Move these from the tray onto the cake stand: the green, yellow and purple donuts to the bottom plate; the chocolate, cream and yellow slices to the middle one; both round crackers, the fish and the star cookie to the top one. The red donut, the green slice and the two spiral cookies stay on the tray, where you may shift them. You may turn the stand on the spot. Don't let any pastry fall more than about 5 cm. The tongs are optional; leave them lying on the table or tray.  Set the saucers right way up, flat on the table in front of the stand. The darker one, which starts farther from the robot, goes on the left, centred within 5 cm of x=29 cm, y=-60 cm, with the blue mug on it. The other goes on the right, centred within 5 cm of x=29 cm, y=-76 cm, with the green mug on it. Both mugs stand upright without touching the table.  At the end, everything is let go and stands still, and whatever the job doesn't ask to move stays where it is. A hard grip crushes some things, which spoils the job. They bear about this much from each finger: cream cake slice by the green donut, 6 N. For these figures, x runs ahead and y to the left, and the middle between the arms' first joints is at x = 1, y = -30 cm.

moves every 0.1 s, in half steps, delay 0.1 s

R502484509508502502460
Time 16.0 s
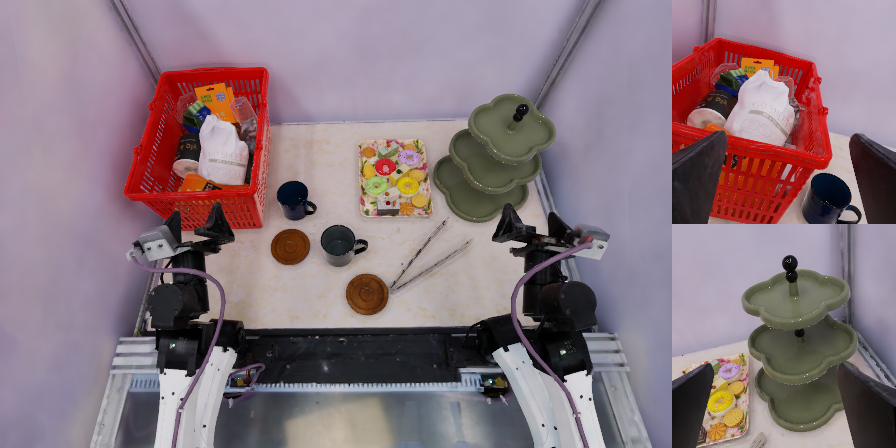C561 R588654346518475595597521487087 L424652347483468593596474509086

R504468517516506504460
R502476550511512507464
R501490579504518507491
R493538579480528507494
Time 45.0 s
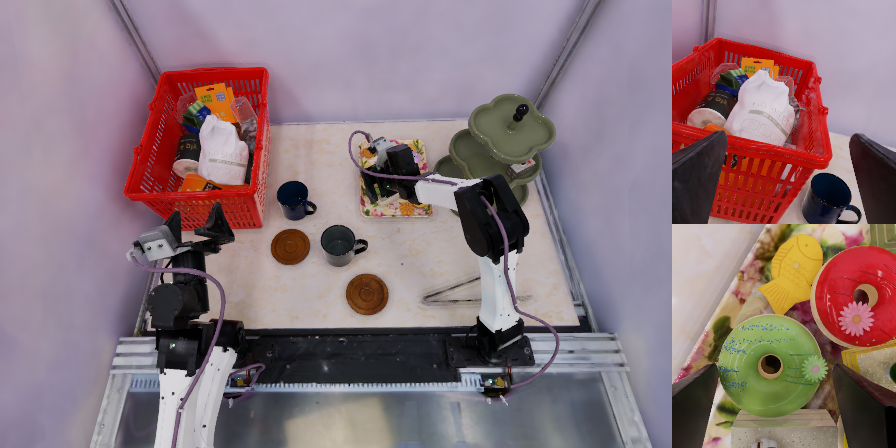C561 R521733416462566565587501549080 L424652347483468593596474509086

R493500502506494501500
R493498502506494501500
R495500503506496501500
R496500501504494501500
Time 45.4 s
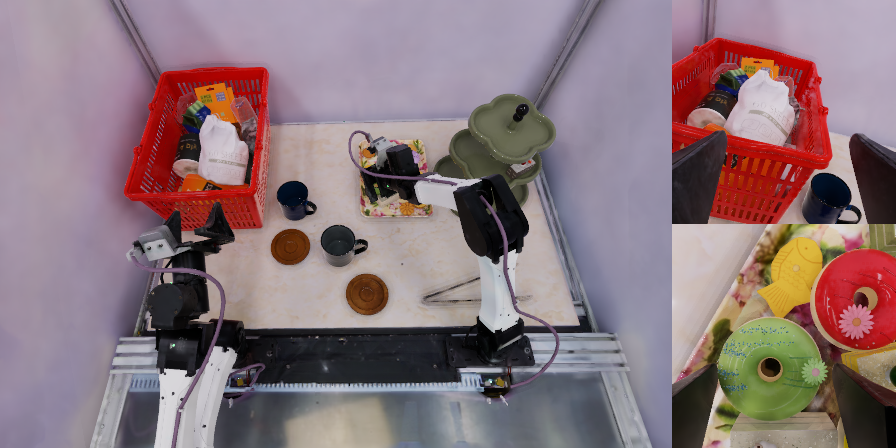C561 R520733416462565566587501549080 L424652347483468593596474509086

R496502499504496501500
R497506495
R499508494
R499506496
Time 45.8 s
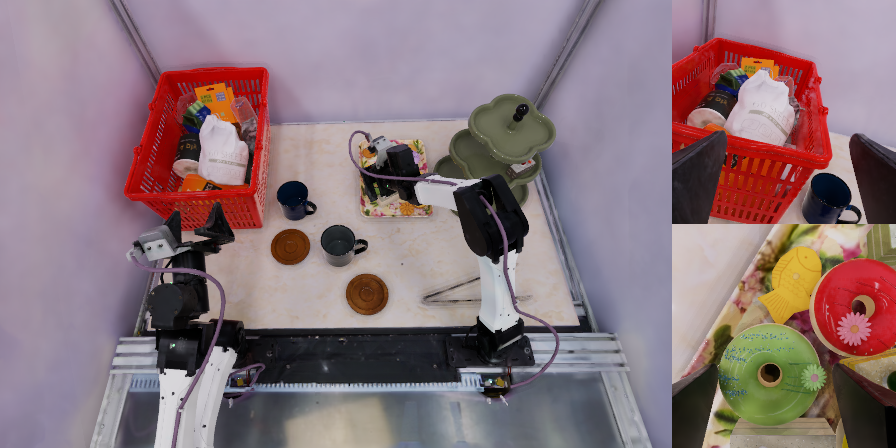C561 R520733417461563567587501550080 L424652347483468593596474509086

R499502498
hold
hold
hold
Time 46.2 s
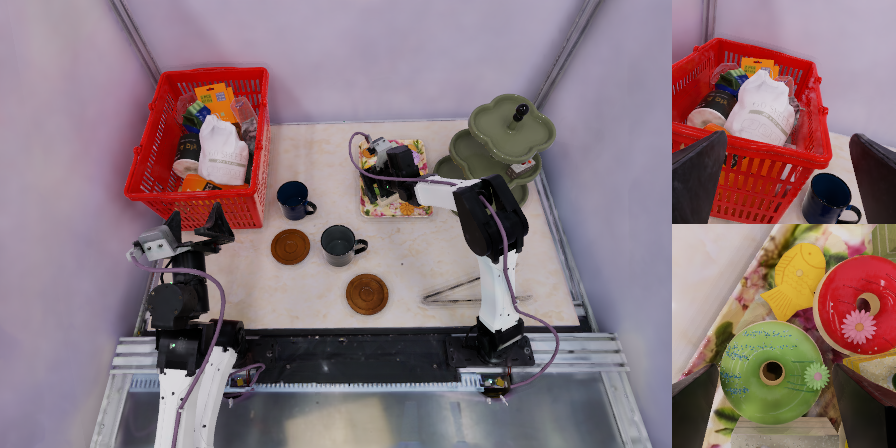C561 R520733416460564566586501551080 L424652347483468593596474509086

R500500500500500500475
R500500500498500500475
R500500500498500500481
R500500500498500500492
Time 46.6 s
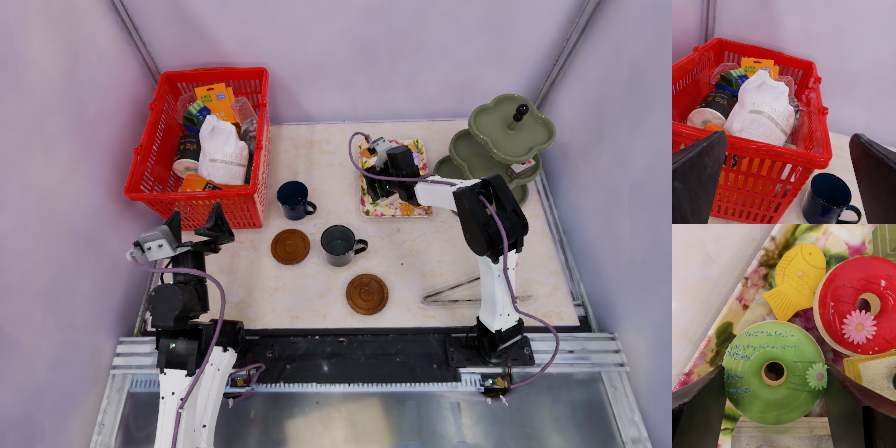C561 R520733416460564566586501551063 L424652347483468593596474509086

R500500500500500500492
R500500500500500500493
R504494493494500499490
R508488485491500496490
R511452488491506496490
R516418492491510496490
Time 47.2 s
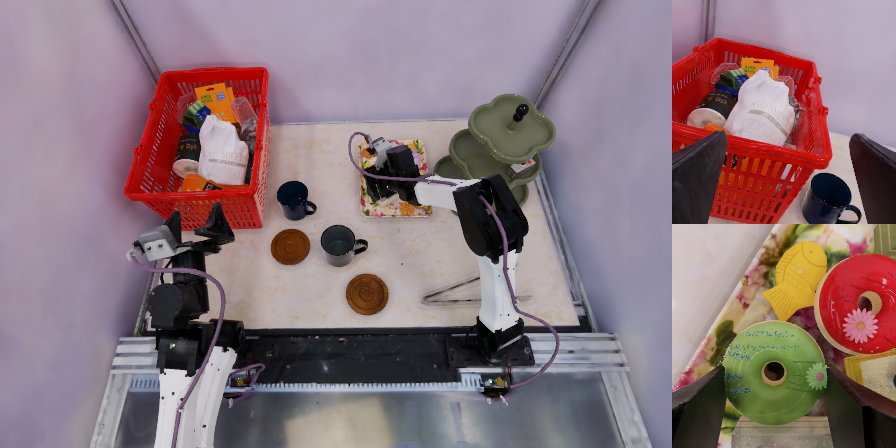C561 R520733416461565565586501551063 L424652347483468593596474509086

R525386500500536498490
R531358510512560503490
R538354505523590506490
R544368498530612505490
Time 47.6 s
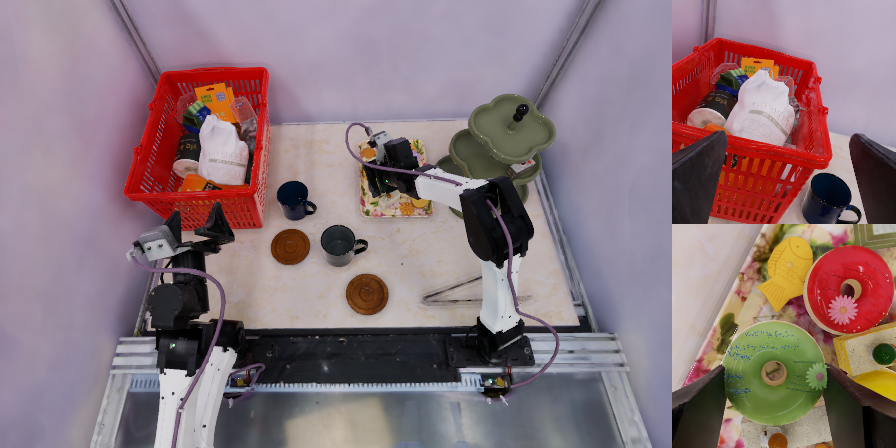C561 R521723415473567569593500537063 L424652347483468593596474509086

R555388487533622502490
R563404478533626500490
R583410479536626496490
R599412481541624494490
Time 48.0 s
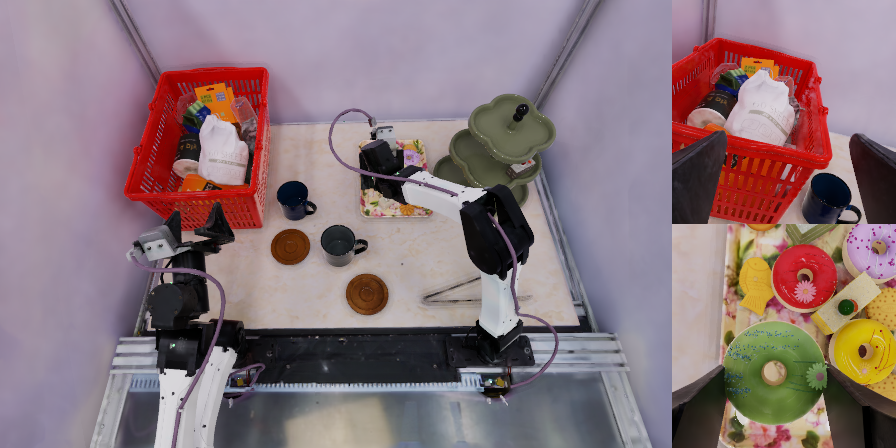C561 R522712411510559580599497490063 L424652347483468593596474509086

R628432484544622488490
R649462479542618479490
R670502478538612470490
R682520481538604464490
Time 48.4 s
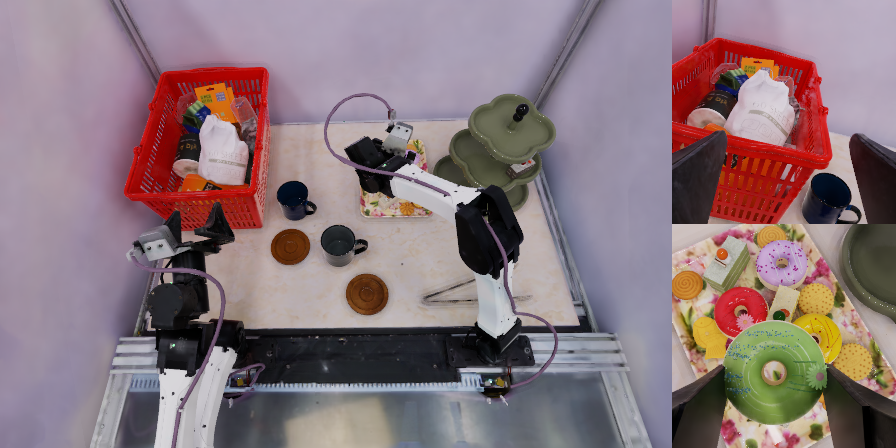C561 R535706410551545573582502442063 L424652347483468593596474509086

R680536495532590463490
R680542505528580460490
R651538512522560462490
R620532513517544465490
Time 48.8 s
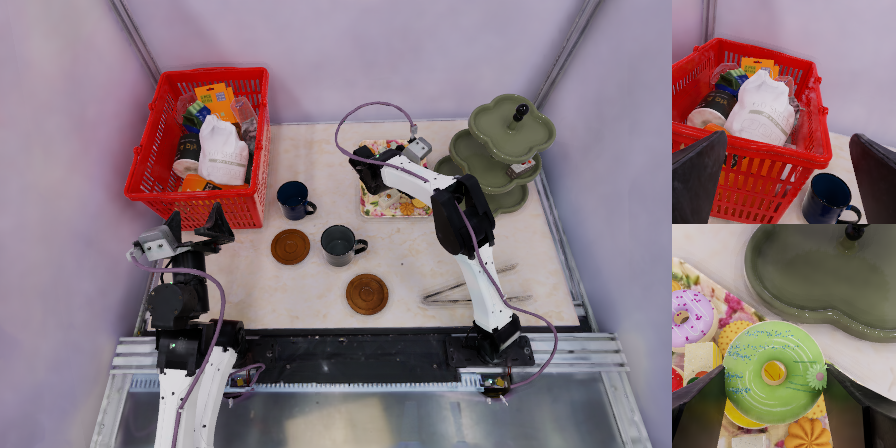C561 R555719413581533549551502414063 L424652347483468593596474509086

R582512508511526472490
R557492510510514476490
R539472508507506479490
R532462504505502481490
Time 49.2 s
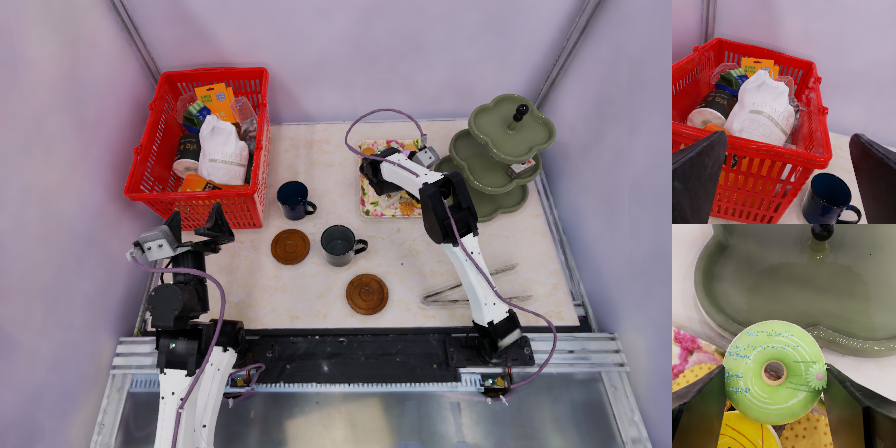C561 R562726414588528540541502409063 L424652347483468593596474509086

R530462503503500480490
R531464501503500480490
R531466501501500480490
R529466501501500480490
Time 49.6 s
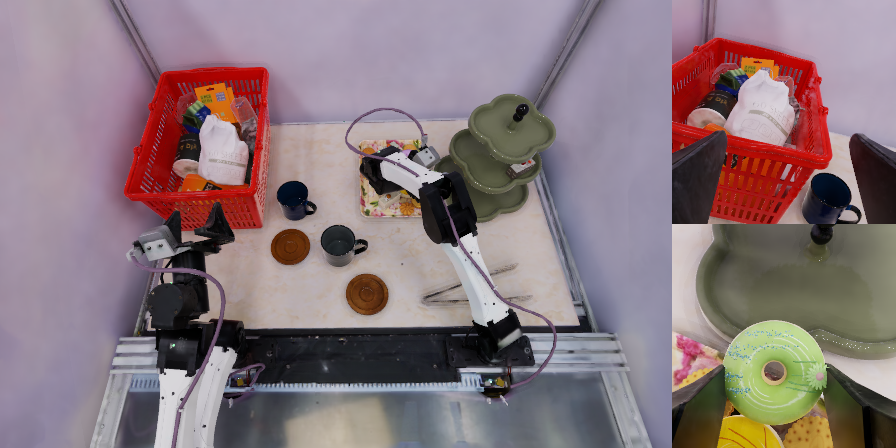C561 R563725414588527539540503408063 L424652347483468593596474509086

R526470502500498482490
R520478501499498485490
R513486499498498489490
R505490497498498493490
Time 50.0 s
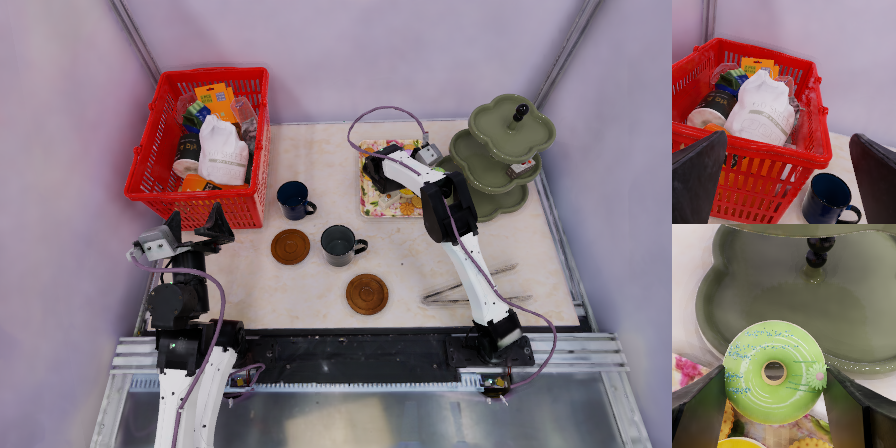C561 R566722415590521539540502408063 L424652347483468593596474509086

R501494496
hold
hold
hold
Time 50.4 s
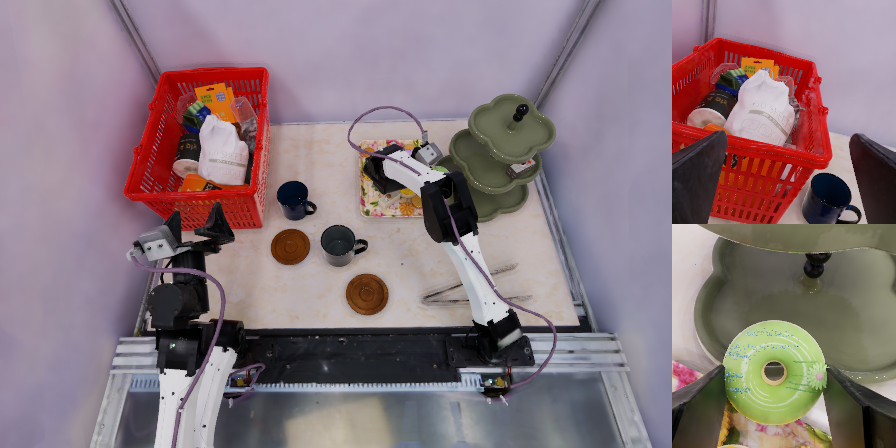C561 R567722415590519540541500409063 L424652347483468593596474509086

hold
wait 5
R498502508503498503490
R502504519505498505490
R512500528507498506490
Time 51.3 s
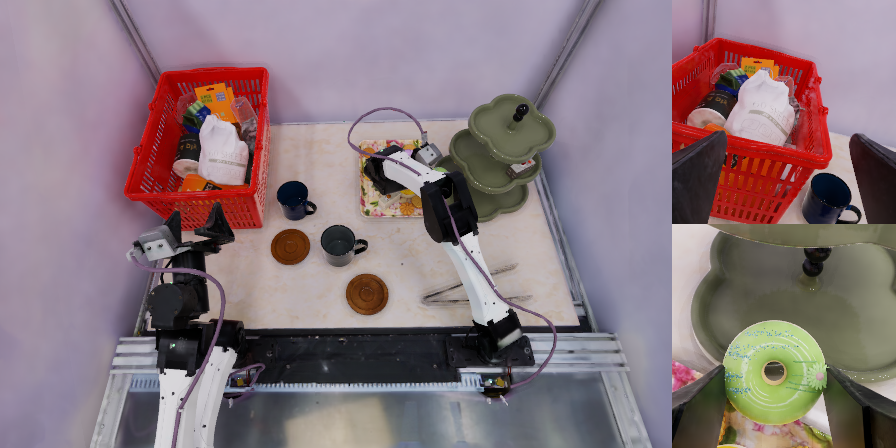C561 R567724414590519540541497409063 L424652347483468593596474509086

R520486538511498507490
R534478539513500507490
R539474541513502507490
R538478540513502505490
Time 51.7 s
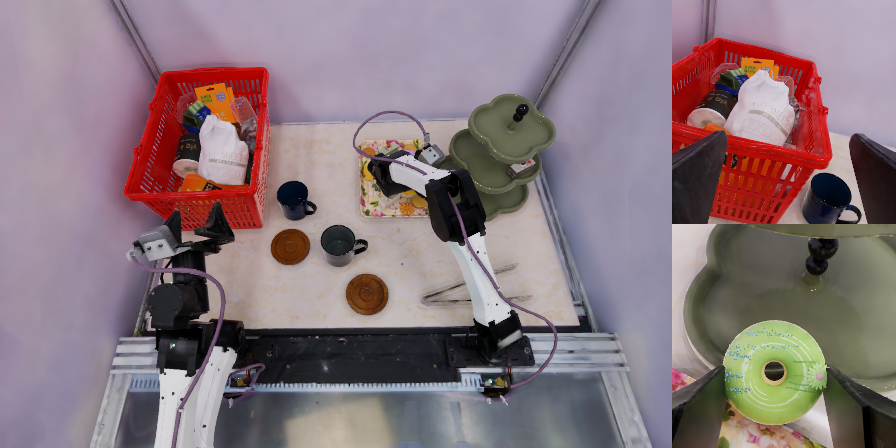C561 R571725416589520541542497409063 L424652347483468593596474509086

R536482538511500505490
R532492530511500505490
R530494528511500505490
R524500529513500507490
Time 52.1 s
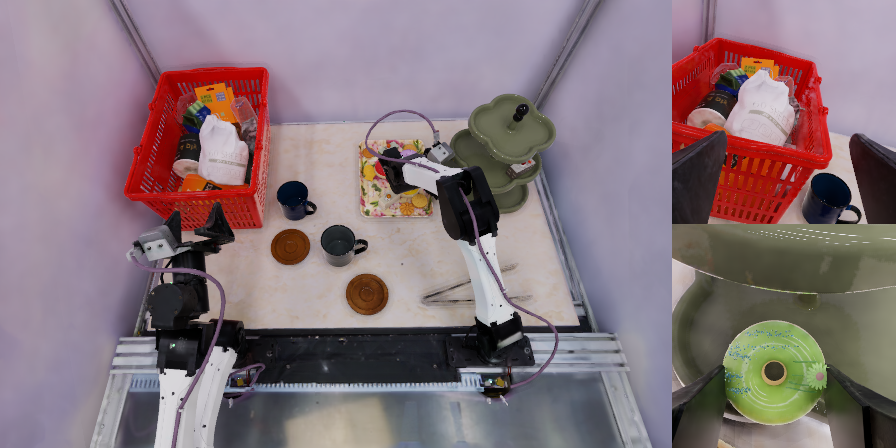C561 R577726418590519540542496409063 L424652347483468593596474509086

R519514521511502507490
R515520516509502506490
R509520513507502506490
R504520509505500505490
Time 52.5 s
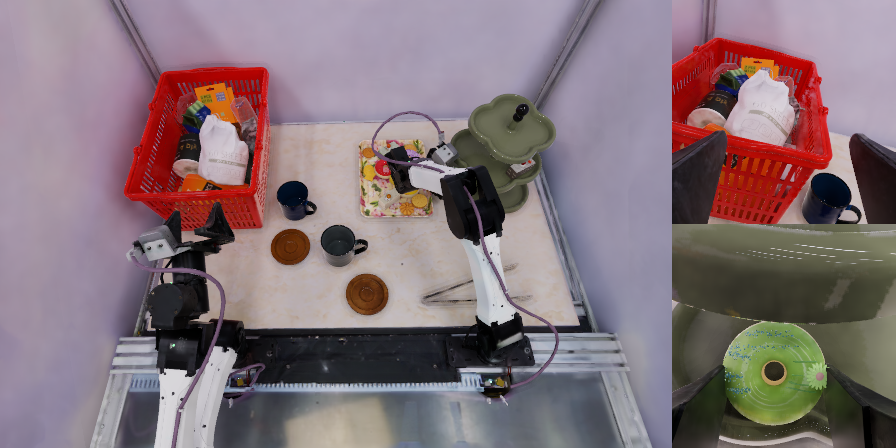C561 R579728419590519540541498409063 L424652347483468593596474509086

R504516507
R504514507
R504510509
R504508509
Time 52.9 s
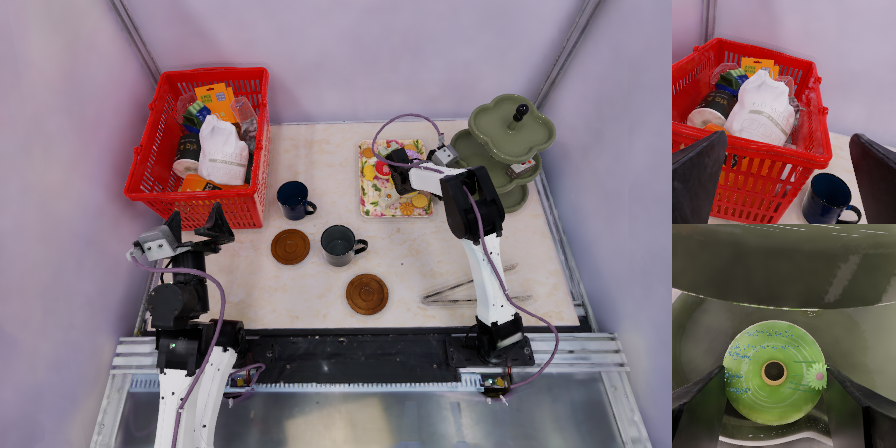C561 R580729419590519540541497409063 L424652347483468593596474509086

R504508509
R504508507
R501508506
R499508504
